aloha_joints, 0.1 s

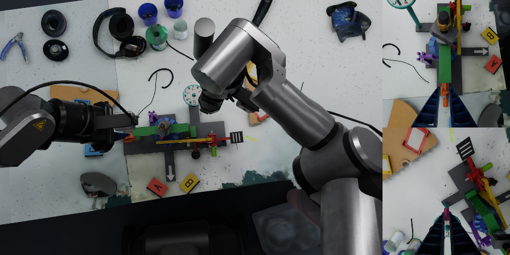R joints -61 -36 40 -80 -58 99 76, 433 -130 159, 1 2 -100, -86 51 0, 7. L joints -52 56 -54 -95 -89 -62 -38, 373 111 135, 0 -48 -87, -100 1 0, 15. Camera 241 -57 859, 17 -2 -99, -11 -99 0
[-0.905, 0.985, -0.939, -1.651, -1.556, -1.086, -0.667, 0.15, -1.060, -0.625, 0.702, -1.398, -1.007, 1.730, 1.326, 0.07]

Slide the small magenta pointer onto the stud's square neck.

[-0.905, 0.981, -0.940, -1.654, -1.558, -1.085, -0.660, 0.15, -1.060, -0.625, 0.702, -1.398, -1.007, 1.730, 1.326, 0.00]
